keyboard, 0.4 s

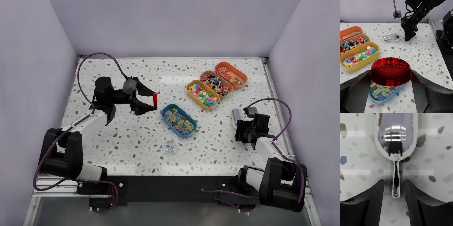R 341 955 405, -5 80 59, 100 7 -1, 34. L -64 729 460, 100 0 5, 5 1 -100, 64. Camera 974, 0 88 48, 100 0 0

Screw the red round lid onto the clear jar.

R> r13 w4 i4 l1 L> x42
